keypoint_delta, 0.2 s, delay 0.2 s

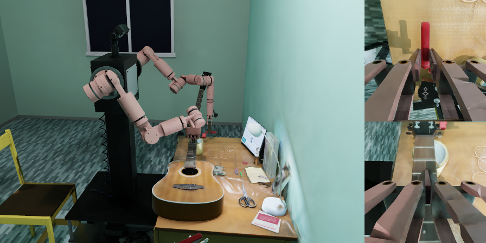R 66 750 1743, 5 76 65, 100 0 -8, 0. L 179 789 1992, -1 99 -14, -7 -14 -99, 13. Camera 867, 0 34 94, 100 0 0

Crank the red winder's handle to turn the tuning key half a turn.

R500500500496500500504500500 L525491486502501511499498485
